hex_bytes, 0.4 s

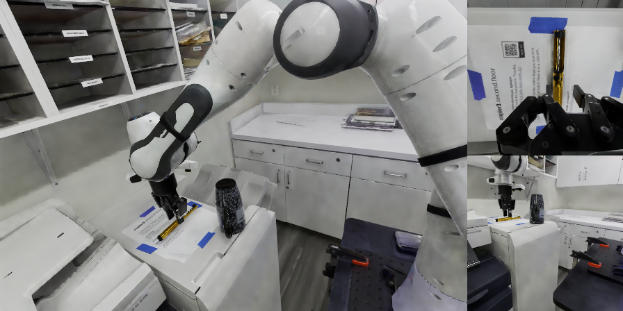R -250 484 561, 2 100 0, 83 -2 -56, 43. Camera 518, -6 45 89, 99 12 0

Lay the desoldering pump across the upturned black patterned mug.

7F8801857800800800815
